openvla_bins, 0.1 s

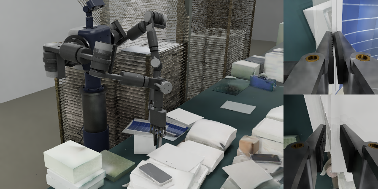R 83 256 1610, 0 94 34, 75 23 -62, 18. L 53 151 1898, -15 98 -11, -29 -15 -94, 3. Camera 951, 0 -94 -34

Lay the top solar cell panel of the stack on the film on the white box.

128 128 128 128 128 128 66 128 128 128 128 128 128 52
